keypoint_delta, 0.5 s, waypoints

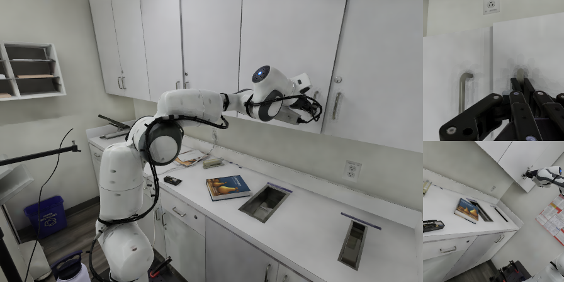R 428 179 849, 78 46 43, -48 -1 88, 9. Camera 755, 0 35 94, 100 0 0

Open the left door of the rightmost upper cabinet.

R457498479504498489516498475
